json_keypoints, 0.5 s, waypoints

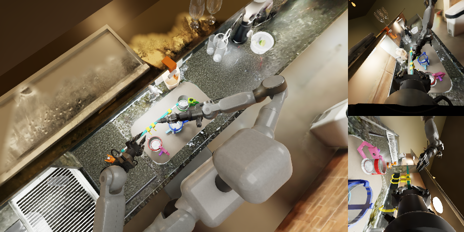R 415 29 210, 44 90 1, 0 -1 100, 12. L 386 135 276, 40 -70 -58, -86 -8 -50, 25. Camera 132 133 1272, 23 -18 -96, -62 -79 0
{"right": {"points": [363.1, -79.2, 208.7, 415.4, 29.0, 194.2, 415.4, 28.6, 226.1]}, "left": {"points": [337.7, 219.0, 346.4, 366.9, 132.8, 265.0, 405.4, 136.3, 287.4]}}

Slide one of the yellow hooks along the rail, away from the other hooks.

{"right": {"points": [363.0, -79.1, 208.7, 415.2, 29.1, 200.3, 415.2, 28.8, 220.3]}, "left": {"points": [399.0, 219.6, 318.6, 383.0, 128.2, 239.2, 427.8, 131.3, 239.3]}}
